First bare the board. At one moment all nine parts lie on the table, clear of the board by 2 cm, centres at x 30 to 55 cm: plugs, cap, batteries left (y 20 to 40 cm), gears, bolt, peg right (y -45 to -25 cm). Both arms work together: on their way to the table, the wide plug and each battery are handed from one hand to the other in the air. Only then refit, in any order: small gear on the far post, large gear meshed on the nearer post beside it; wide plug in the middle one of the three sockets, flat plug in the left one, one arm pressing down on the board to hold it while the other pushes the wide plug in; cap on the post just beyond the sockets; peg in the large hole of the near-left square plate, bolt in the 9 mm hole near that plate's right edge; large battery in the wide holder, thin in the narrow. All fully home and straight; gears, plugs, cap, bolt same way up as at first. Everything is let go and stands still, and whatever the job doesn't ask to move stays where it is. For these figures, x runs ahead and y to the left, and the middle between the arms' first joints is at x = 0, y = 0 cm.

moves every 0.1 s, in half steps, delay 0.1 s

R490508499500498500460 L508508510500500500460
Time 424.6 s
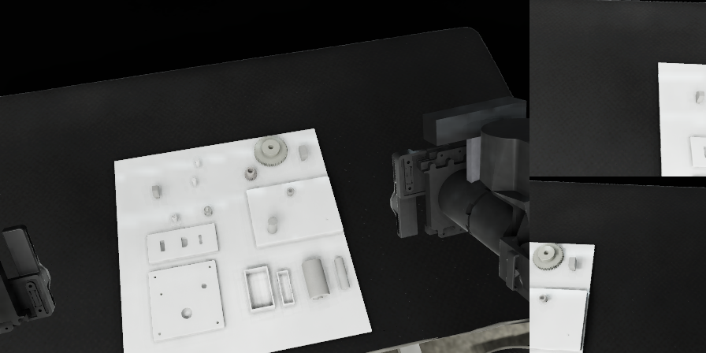C562 R549635313483567572597500523073 L424636287482568571597501524073

R480518499498494500460 L516516519498502500460
R454544492494486499472 L533542541494502499469
R433574487489482495494 L545568559488502497491
R414610480481476493507 L557596575483502496509
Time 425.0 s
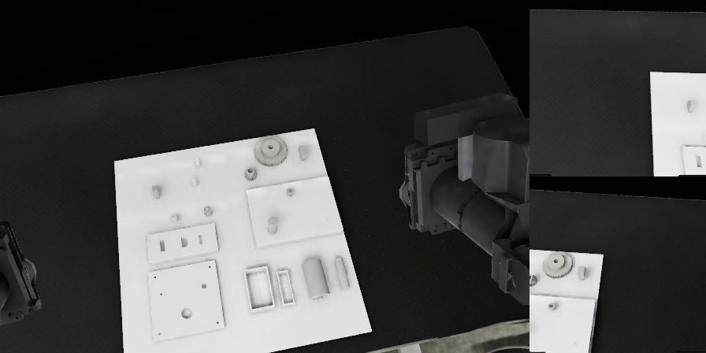C562 R544634314479564574596500528028 L427636292484566574598501521025

R409636477476474490500 L564608580481502495500
R406648474474474489500 L567608585482500497500
R406648472472474489500 L566604587484500498500
R415640470474478489500 L564596587486498498500
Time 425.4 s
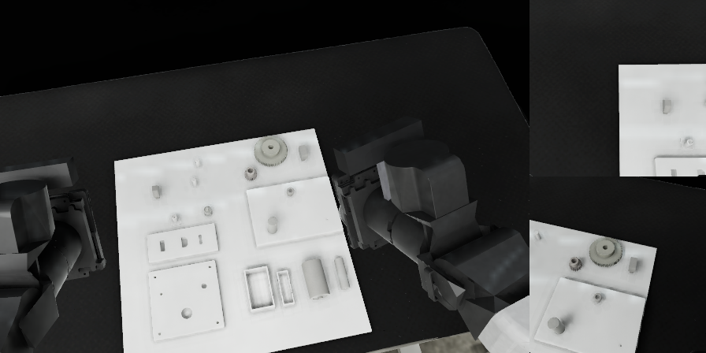C562 R527648313467567566589499545031 L439652306488571569599500517028

R421632471476480488500 L561594584488498497500
R437616471478484490500 L553586574488498497500
R451604475480486491500 L546580563488500499500
R469590486484492492500 L525570556492498500500
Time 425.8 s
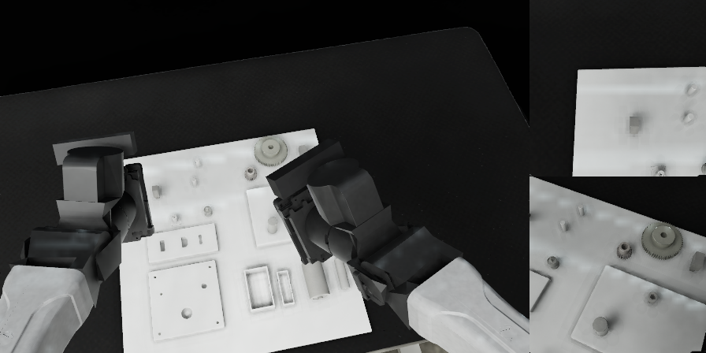C562 R512662312461572558583499556031 L449665320491575566599499515028

R474582495485496492500 L509566552494498500500
R484568498487498493500 L499556535494498500500
R490554498489500495500 L496550522493498502500
R493536496491500496500 L498538510494498500500
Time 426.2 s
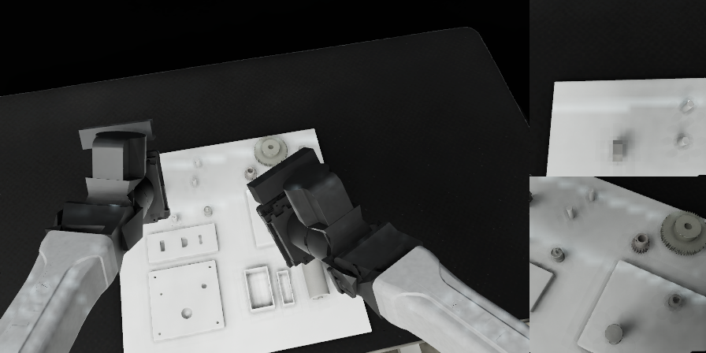C562 R508670313461575554581499559031 L452672328491576565599499515028

R495526495492500498500 L497530505
R495522495492500498500 L496526501
R496522493492500498500 L498528500494498500500
R496522493494500499500 L498530500493500502500
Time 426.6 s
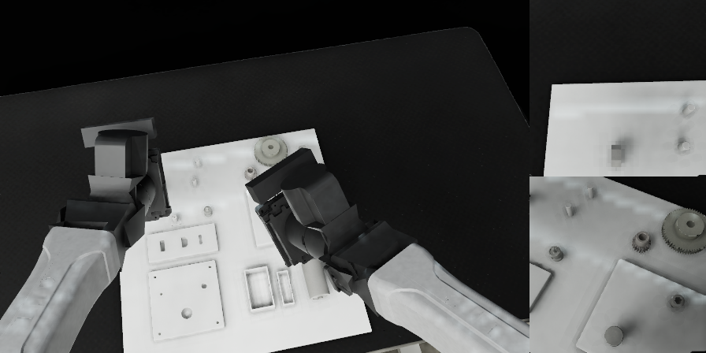C562 R508671314462575554581499559031 L452672329491575565599499515028

R498524491493500496500 L498530500493500502500
R498520491494500499500 L497526497494500500500
R498514493 L499516498
R499508496 L500506498
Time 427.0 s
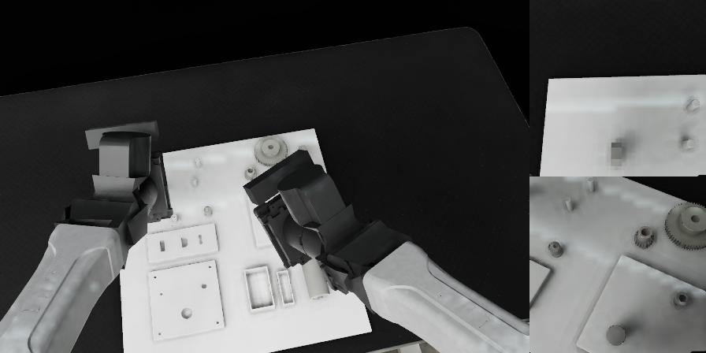C562 R508673314462576552581500559031 L452675329491577563599499515028

R499506496
R501506496
R501504496
R501504496
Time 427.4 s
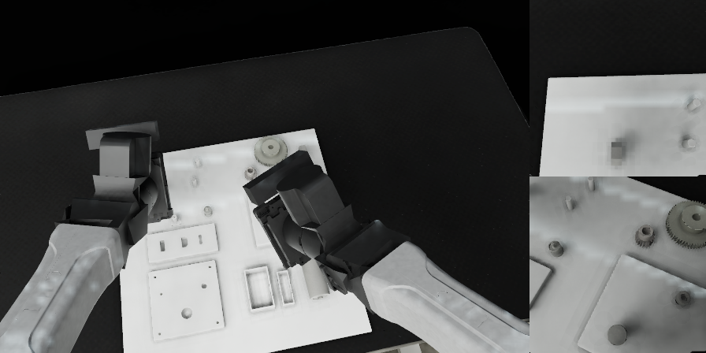C562 R507674313462577552581500559031 L452675329491577563599499515028

R501504496
R501504496
R501504496
R503504497
R503504497
R503504497
R503504497
R502504499
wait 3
R493500511 L497502514
R486502521 L493504527
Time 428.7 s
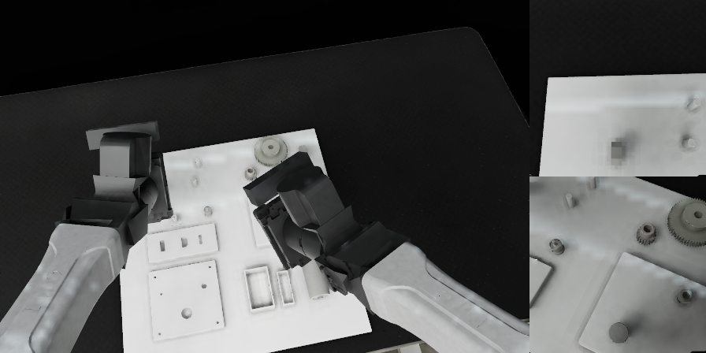C562 R507674313462577552581501559031 L452676329491577563599499515028

R474502539 L489502549
R460490558504502501500 L485498560
R458484557507502504500 L482502555
R467490547507502504500 L483508541
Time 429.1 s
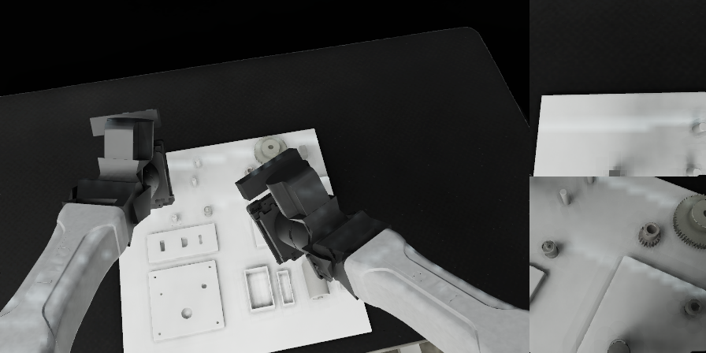C562 R505678317464579550581501559031 L451678337490578562599500516028

R480502528 L493520519501502502500
R488506522 L500528506
R492502516 L502524500
R495504511 L502528490
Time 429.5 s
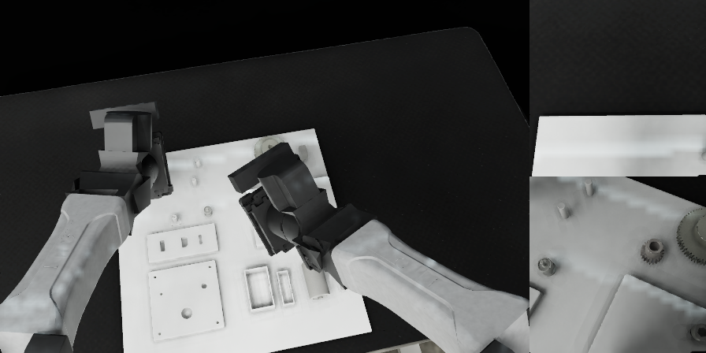C562 R502680320463578551581501559031 L450680342490576565599499517028

R499510504 L500534484493504502500
R502514500 L500532484493504502500
R504512499 L500528484493504502500
R504510501 L500524484494504500500
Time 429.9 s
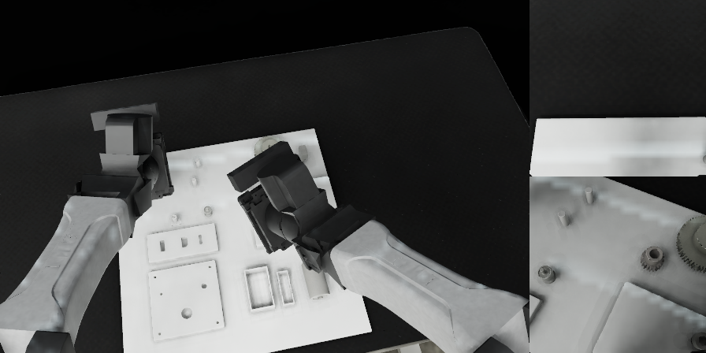C562 R501680321462576552581501559031 L450681342490575565599499516028

R502506500 L502522486494504500500
R502506500 L502522486494504500500
R502506500 L501516488
R502506500 L500510492
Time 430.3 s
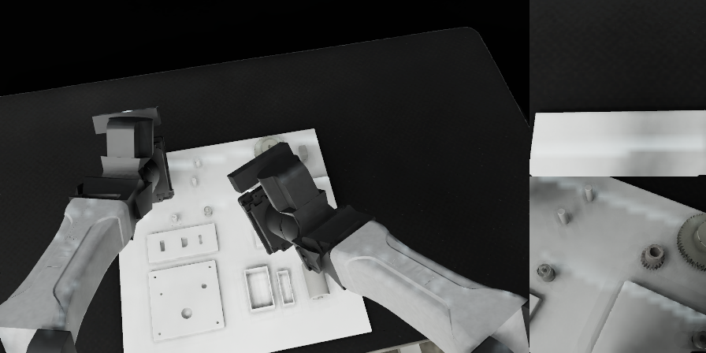C562 R501681321462577552581501559031 L450683341490576564599500516028

R502504500 L501506496
hold
hold
hold
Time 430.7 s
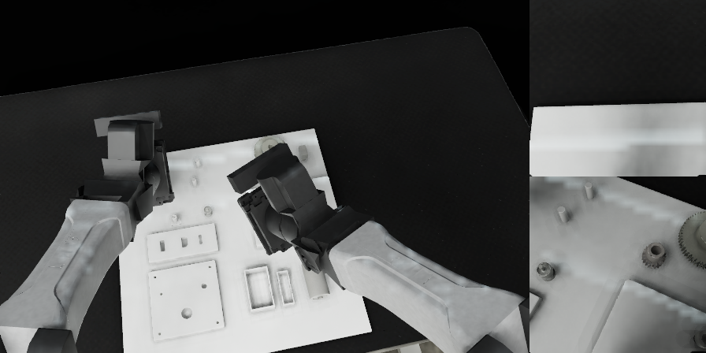C562 R501681321462577552581501558031 L450684340490577563599500515028

hold
R501500502500500498469 L500500500502500500472
R501500502500500498469 L500498500502500500472
R500500500500500500484 L500498500500500500486
R496498499498498501487 L500496500500500500493
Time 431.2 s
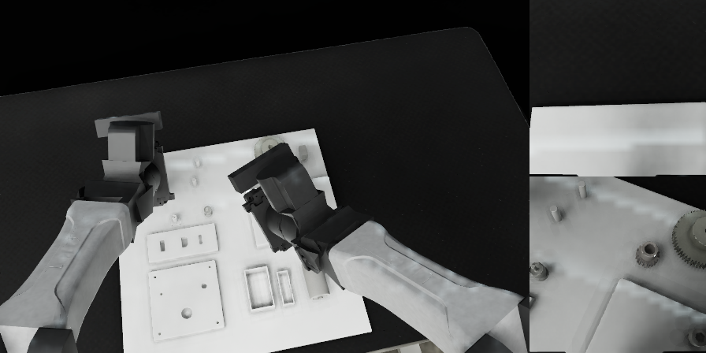C562 R502682321464577553582499557014 L450685340490577563599500515008

R496498499498498501487 L500496500500500500493
R496498499500498502487 L500496500500500500493
R496498499
R496498499
R496498499
R496498499
hold
hold
hold
hold
hold
hold
hold
hold
hold
L501496502
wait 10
R501484504503500503490 L500488502
R502468507507502504490 L501478502504500499493
R499436510515502508490 L500450506513500499493
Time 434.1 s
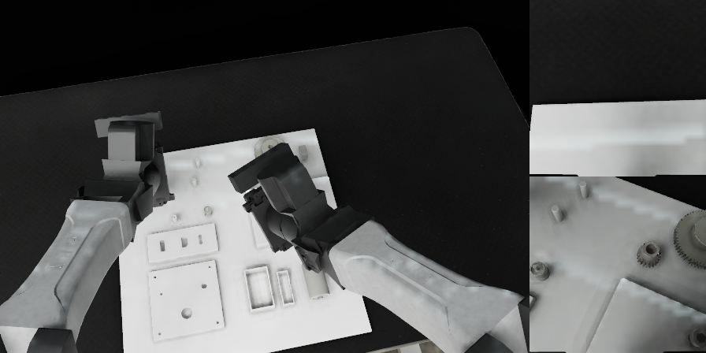C562 R502682321463577552582500558013 L450685339490577563599500515007

R499406512521502514490 L501422511519500499493
R506392518525504515490 L496402509523500500493
R515392522525506515490 L491392510525500498493
R542426536519516507490 L477408500521498499493
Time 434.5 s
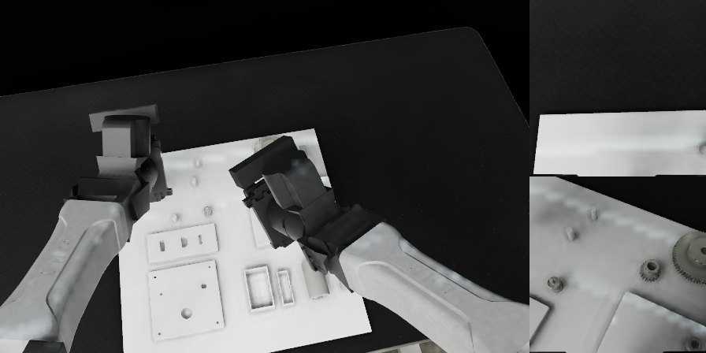C562 R501673321458572555580502560013 L450677340491574567599499515007

R571458547514524502490 L461430490516498500493
R613472566511534497490 L441460479510496502493
R641474578511542497490 L429482469503496503493
R660474584512546495490 L412498459
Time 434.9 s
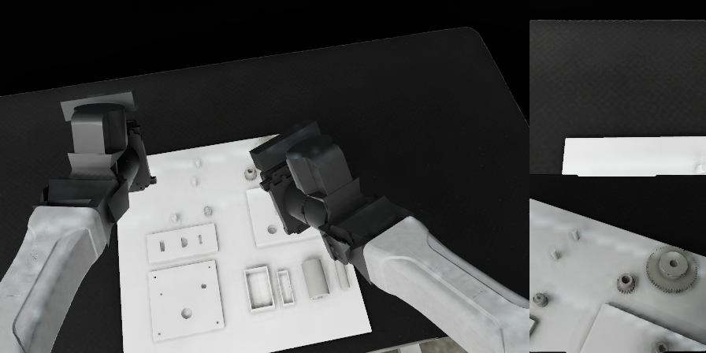C562 R508669327459569559584504554013 L445667341490568573599498516007

R664474584510546492490 L399504451501498504493
R665474582510546492490 L386502444501498504493
R664474585510544492490 L383496443502498507493
R664480585509544490490 L390494447502500507493
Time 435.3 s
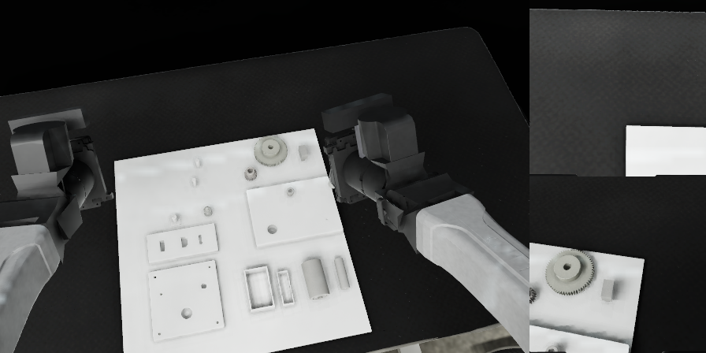C562 R531667339472568567594505534013 L427669334486569571598499520007

R666492584505544489490 L398496449502502507493
R666500576501544488490 L415502453
R666498576501544488490 L427506456499504504493
R648496565501540488490 L448522462496504501493
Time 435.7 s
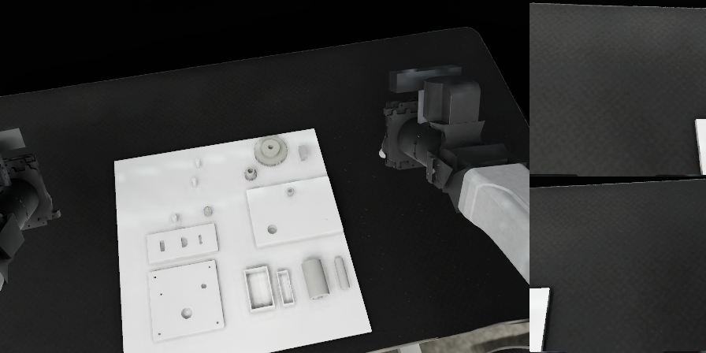C562 R554666352486568572599505514013 L409669327483568571597501523007

R634498557501536488490 L461536467494504500493
R610520539495532488490 L481558470488504497493
R596542529491528487490 L492576473485504496493
R574566511486524488490 L500584477483502494493
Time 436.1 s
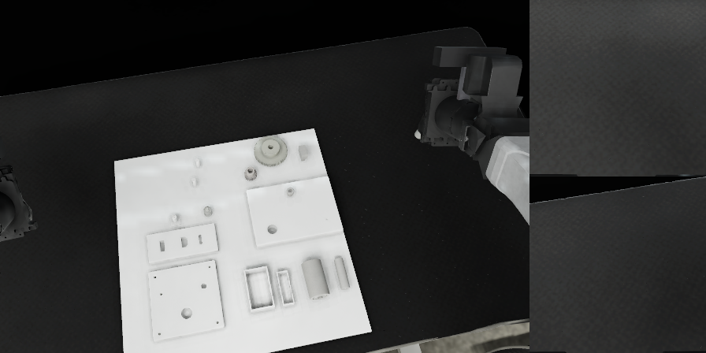C562 R569668360495569572600506502013 L402671324483569570597501523007

R558576500483520487490 L502590476481502493493
R549562496485518488490 L502576478485500494493
R546544499491516487490 L499560479487500495493
R547520502495516486490 L499548481491500496493
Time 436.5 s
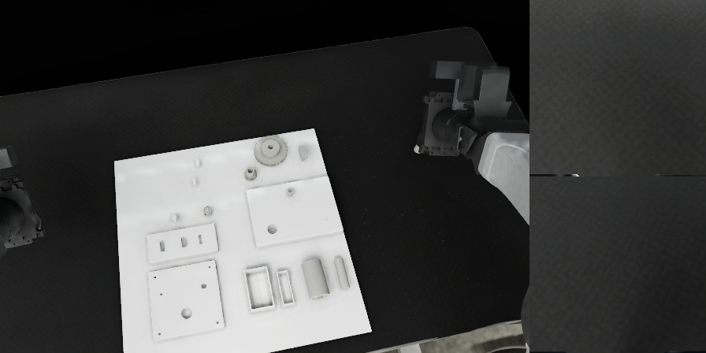C562 R571680360495576565600506500013 L403679323485574566598500521007

R547510504500516485490 L498544483490500498493
R546506506500516485490 L498542483490500498493
R547508504500516485490 L498542483492500498493
R548508504500516485490 L498538483492500498493
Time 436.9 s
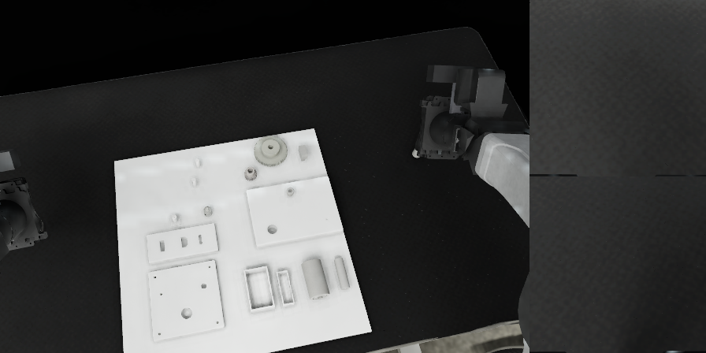C562 R571682359495577564600507499013 L403681322486575565598500521007

R546504506500516485490 L498534483492500498493
R546502506500516485490 L498532483494498499493
R546500506500516485490 L498532483494498499493
R547500504500516485490 L498534483492498498493
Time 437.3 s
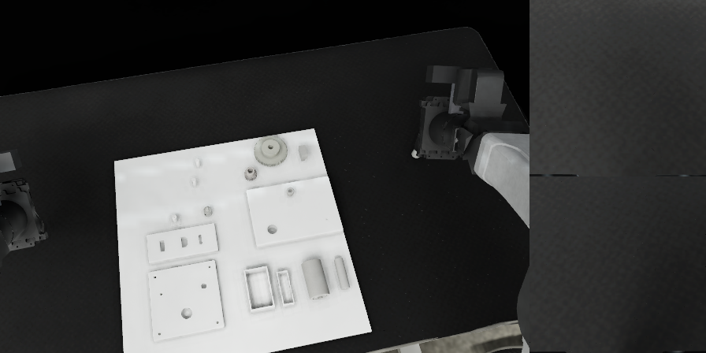C562 R571683360495577564600507499013 L403682322486575564598500521007

R547500502500516485490 L498534483492498498493
R543502501499514487490 L498530485494498499493
R535502501501512490490 L499520489
R525500500500508492490 L497508495
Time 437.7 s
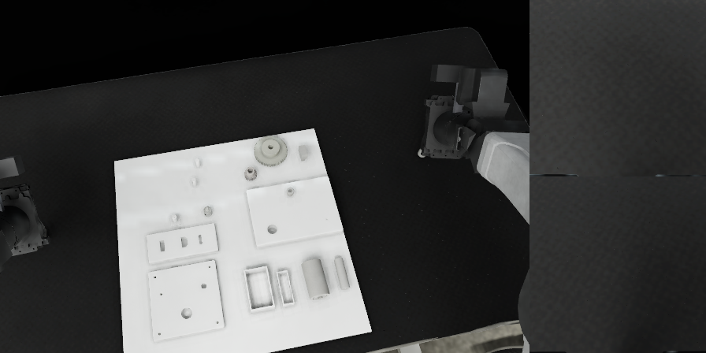C562 R575683360500577564600503495013 L403685321486577562598500521007

R513500499500504494490 L498500500
R506500500
hold
hold
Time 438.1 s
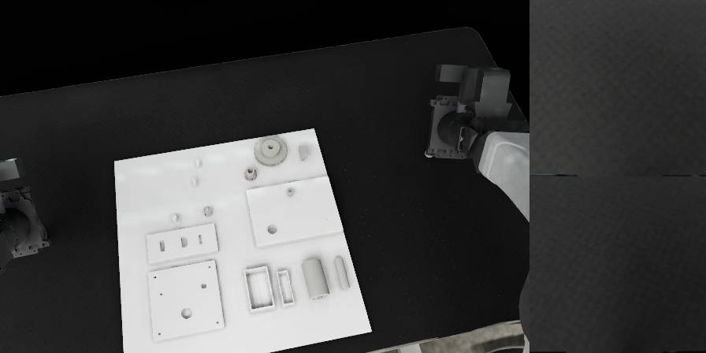C562 R577683360505577564600500492013 L403686320486577562598500522007

hold
hold
R498500501500498500518 L500498500500500500518
R498500500500498500518 L500498500500500500518
R498500501500498500517 L500498500500500500516
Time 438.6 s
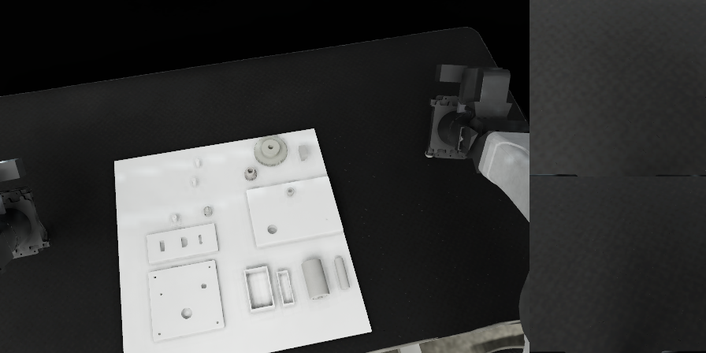C562 R577683360505577564600500492023 L403686320486577562598500522018

hold
hold
hold
hold
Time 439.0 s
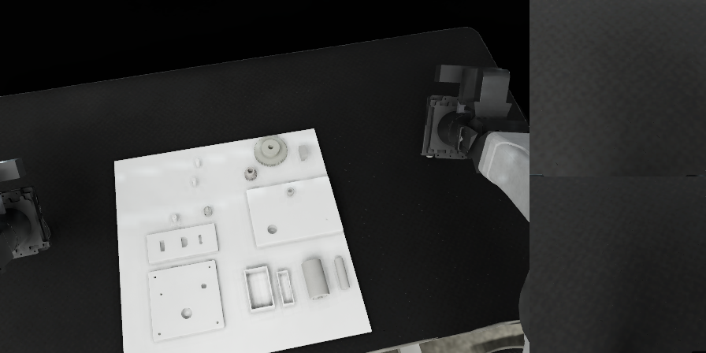C562 R577683360505577564600500492032 L403686320486577562598500522023

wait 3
R500486500504502501500 L500494502
R501470502506502500500 L500490502502500500500
R501438504515502500500 L499476504506500501500
R500404508521502499500 L498462508509500504500
R492386506525498498500 L498446510513500505500
R483376504527496499500 L495430511515500506500
R466402487521492499500 L501420513517502506500
R451436473513488499500 L505420512517504506500
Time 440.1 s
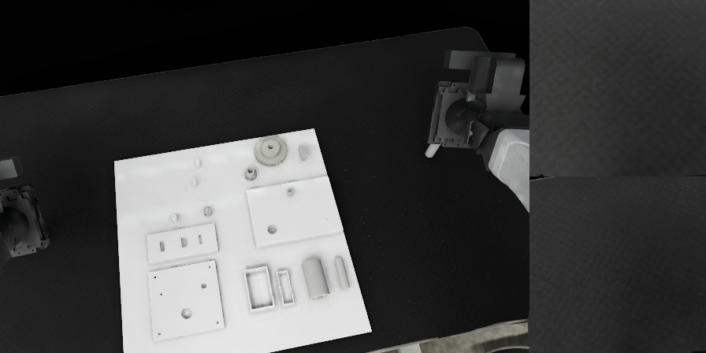C562 R577671362505571570600500493032 L403683321486576564598500522023

R420472449502480499500 L515430506515508506500
R400496431496474499500 L524440502511512505500
R381502418494468499500 L534454496507516504500
R372498411496464499500 L543464493504520501500
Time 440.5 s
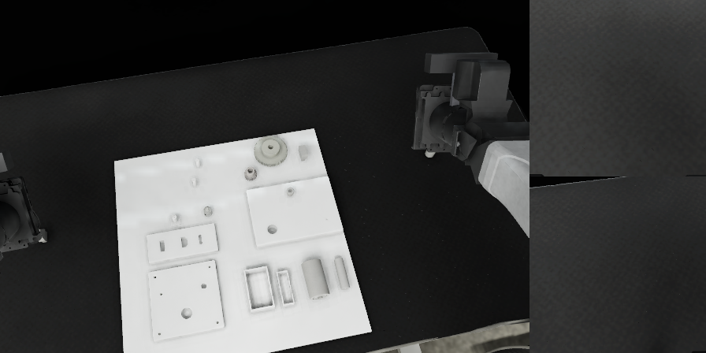C562 R566669356499571571600499502032 L403676321485572568598502521023

R369494408496464501500 L556472490500524500500
R369494408496464501500 L569474489500528500500
R371498407496464501500 L582472488500534500500
R373504401494464500500 L589472484500538500500
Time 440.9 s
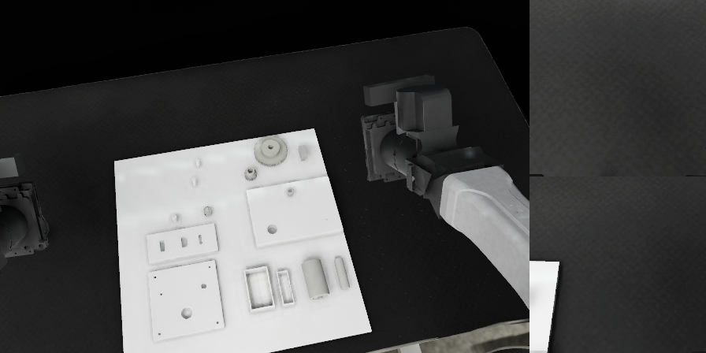C562 R544670344486573567597498522032 L409675318491574566599502512023

R384506404492468500500 L589472484500540498500
R395506411492470500500 L587472483500540498500
R419504428494478500500 L578474485502536499500
R439502439495484503500 L571474487502532499500
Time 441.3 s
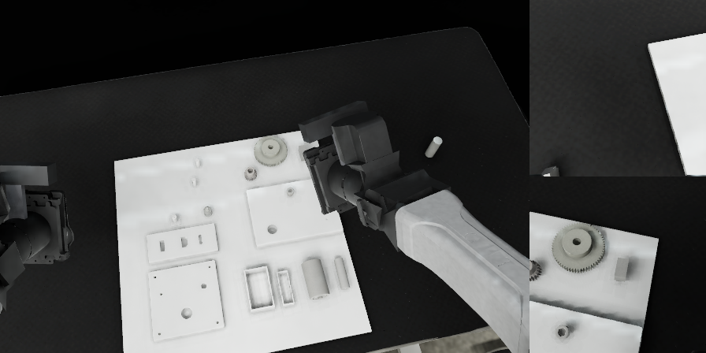C562 R524672332475576559591498541032 L420675314503577564600500495023

R458508464497492503500 L561474489502528499500
R469516484 L554476491502524499500
R479522495 L543476494504520499500
R483526502 L538476495504516499500
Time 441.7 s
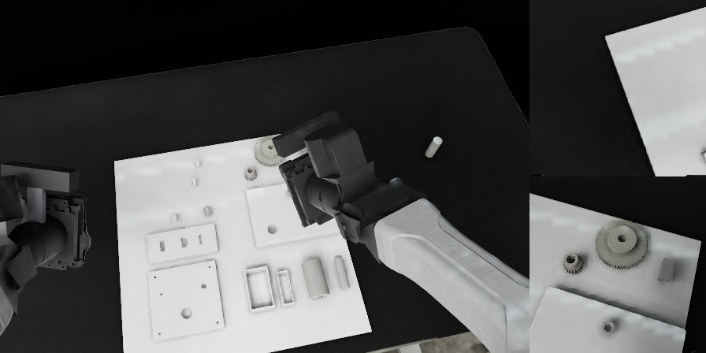C562 R517673329471577557588499547032 L427674312510578561599499485023

R488520499 L530476497506512500500
R488506499 L525478500506510500500
R488494499 L520478501506508500500
R488492499 L520478501506508500500
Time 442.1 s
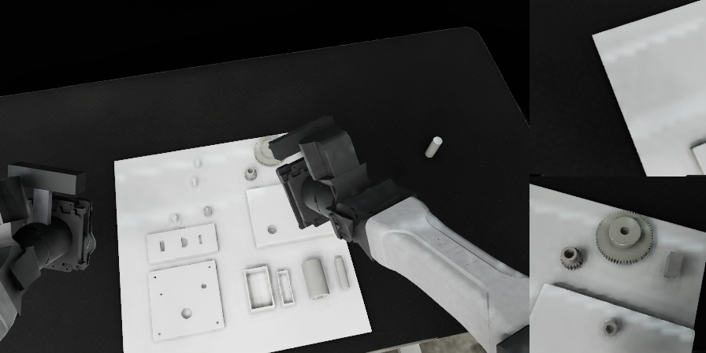C562 R516677329471578555588499547032 L428674312512579561598499482023

R488494499 L520478501506508500500
R488494499 L520478501506508500500
R490494498 L518480503506506500500
R494496499 L510486502
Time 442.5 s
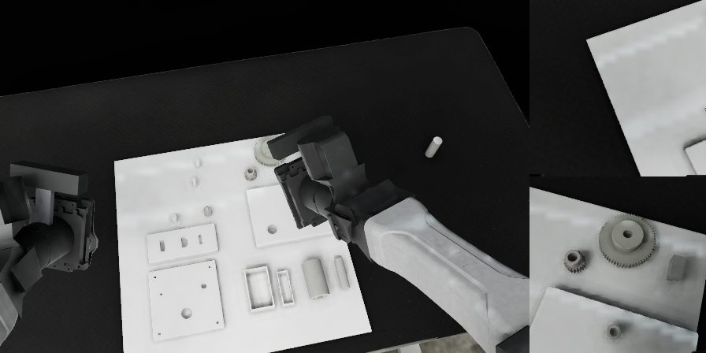C562 R515676329471578556588500547032 L430673312513578562598500479023

R498496500 L504496501
hold
hold
hold
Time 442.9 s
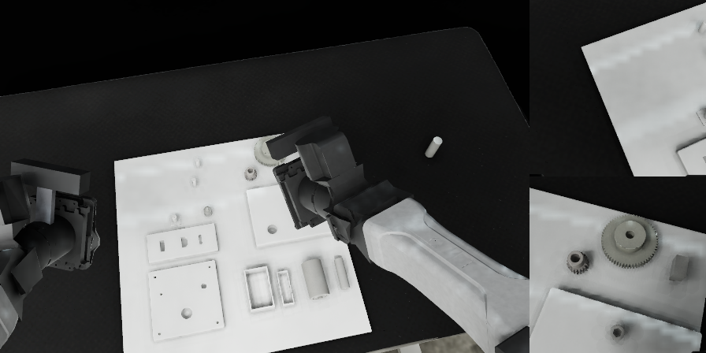C562 R514676329470577556589501546032 L431671312514577562598500478023

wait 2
R493498511
R486500521
R475500539
R471510548498498500500
R478526538495498497500
R486536523495498497500
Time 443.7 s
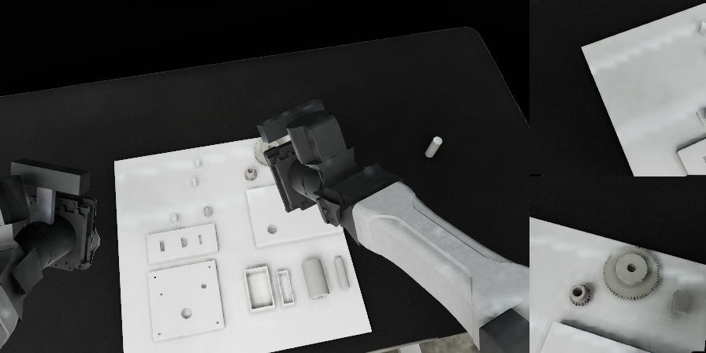C562 R510674336469575559588501547032 L431671312514577563598500478023

R496544507493498496500
R500546498495498497500
R502538499
R504538493495498497500
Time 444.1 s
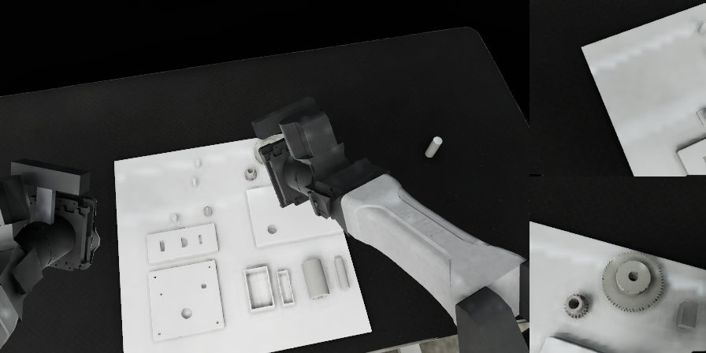C562 R509677339469575559588501547032 L431671312514577563598500478023

R508544485491498494500
R510548484491498494500
R511546482491498494500
R511546480491498494500
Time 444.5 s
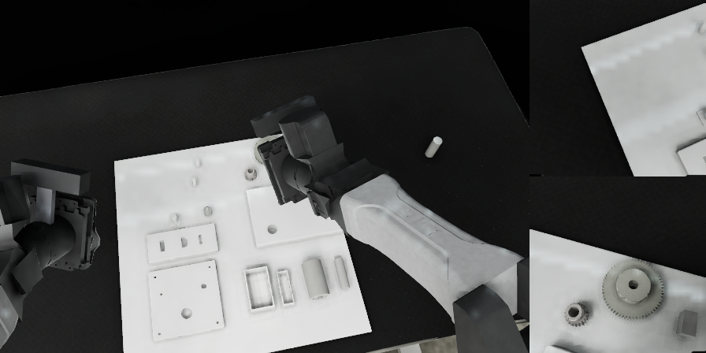C562 R508677340468574560588501547032 L431671312514577563598500478023

R512546478489498493500
R511544480489498493500
R511542480489498493500
R511542480489498493500
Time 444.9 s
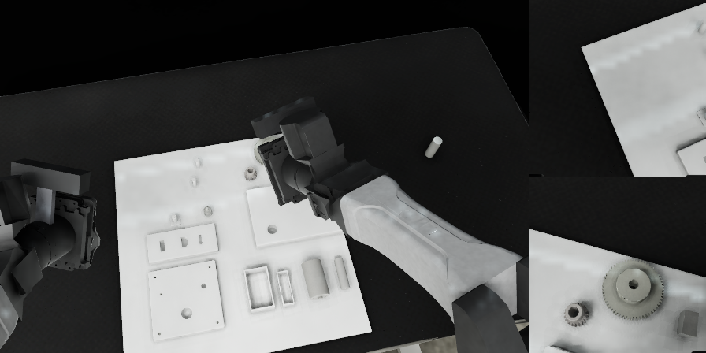C562 R508678340468574560588501547032 L431671312514577563598500478023

R511538482491498494500
R507526487493498496500
R503510495
hold
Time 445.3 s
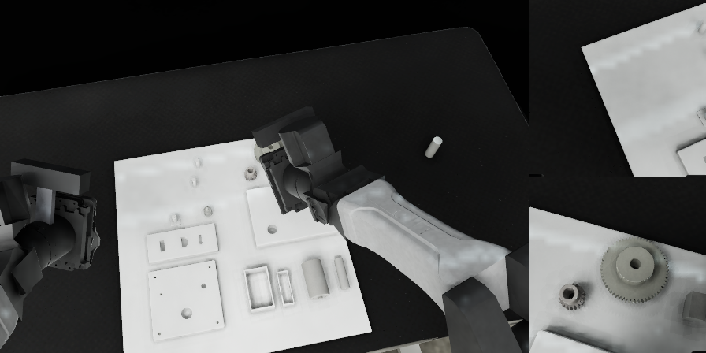C562 R509683338470577556588500547032 L431671312514577563598500478023

hold
hold
hold
hold
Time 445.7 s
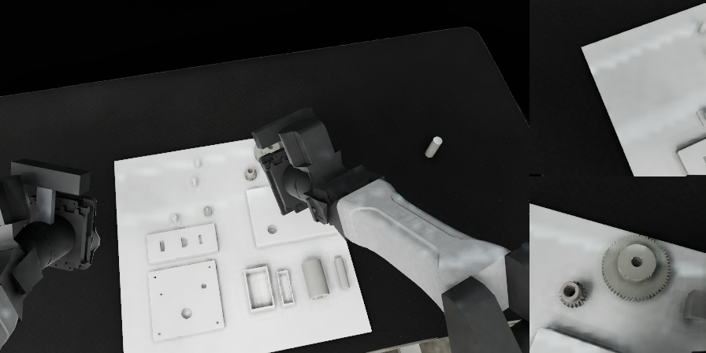C562 R509683337470577556588500547032 L431671312514577563598500478023

R500496502502500500468
R501496504502502500468
R500496502502500500483
R496496501501500502490
